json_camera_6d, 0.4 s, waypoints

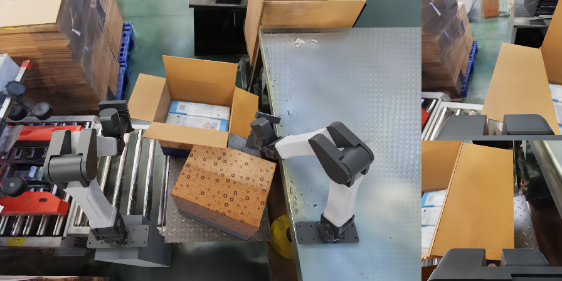R 160 8 1049, -16 -28 95, 95 20 22, 0. L -348 -81 1036, -8 -58 81, 100 -6 5, 0. Camera 1212, 0 -48 -88
{"right": {"position": [0.160, 0.008, 1.049], "rotation": [0.254, -0.939, -0.232, 0.953, 0.203, 0.223], "gripper": 0.000}, "left": {"position": [-0.348, -0.081, 1.036], "rotation": [-0.020, -0.813, -0.582, 0.997, -0.063, 0.053], "gripper": 0.000}}

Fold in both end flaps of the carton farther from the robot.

{"right": {"position": [0.161, 0.009, 1.048], "rotation": [0.265, -0.936, -0.231, 0.952, 0.216, 0.216], "gripper": 0.000}, "left": {"position": [-0.344, -0.068, 1.059], "rotation": [-0.021, -0.813, -0.581, 0.999, -0.046, 0.028], "gripper": 0.000}}
